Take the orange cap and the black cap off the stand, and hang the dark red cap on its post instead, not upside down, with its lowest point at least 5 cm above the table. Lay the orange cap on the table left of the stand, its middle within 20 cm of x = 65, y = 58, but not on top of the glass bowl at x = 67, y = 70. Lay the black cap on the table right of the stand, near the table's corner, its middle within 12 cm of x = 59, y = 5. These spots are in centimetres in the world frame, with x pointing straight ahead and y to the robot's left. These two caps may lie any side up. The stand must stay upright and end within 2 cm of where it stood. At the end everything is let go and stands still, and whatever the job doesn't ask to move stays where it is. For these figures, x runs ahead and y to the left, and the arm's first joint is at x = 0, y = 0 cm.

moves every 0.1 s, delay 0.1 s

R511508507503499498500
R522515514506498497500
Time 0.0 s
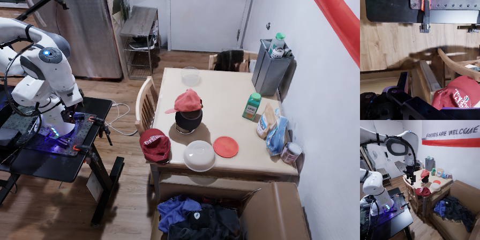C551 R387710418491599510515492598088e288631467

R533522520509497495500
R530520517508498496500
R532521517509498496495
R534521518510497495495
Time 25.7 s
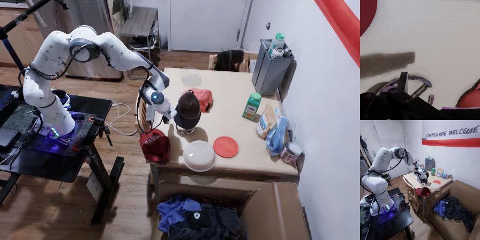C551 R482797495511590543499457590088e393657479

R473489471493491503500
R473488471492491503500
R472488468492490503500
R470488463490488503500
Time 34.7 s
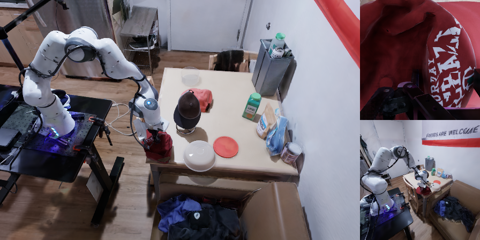C551 R464807455498600509463491593064e393655475

R500497501
hold
hold
hold
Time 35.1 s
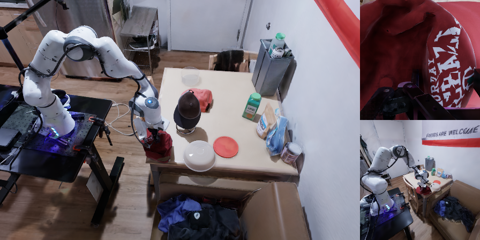C551 R464805455497600508463491593064e392654476

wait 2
R510481497501507500490
R520461495501513500490
R521451511501517500490
R517449530502519500490
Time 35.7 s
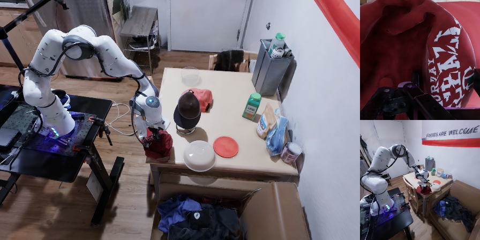C551 R466801454497600508470491595064e391652476

R507460545502517500490
R499472550501514501490
R492480549500512501490
R490488534500509501490
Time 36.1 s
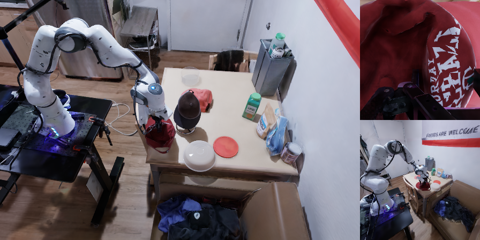C551 R470788466499599510487490599064e384646480

R490488532500509501490
R491485532501510500490
R492482537501511500490
R493485530501508500490
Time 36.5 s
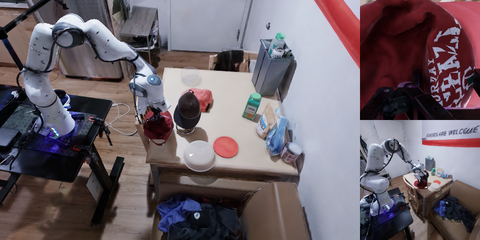C551 R467785477498599510497490599064e380643483

R493484533500508500490
R492484534500509500490
R491482539501511500490
R492485532501509500490
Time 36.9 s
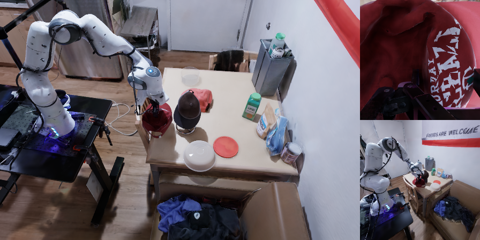C551 R466781488499599511506489599064e376641486

R493485533501509500490
R493485534501509500490
R493484539501511501490
R494487531500508501490
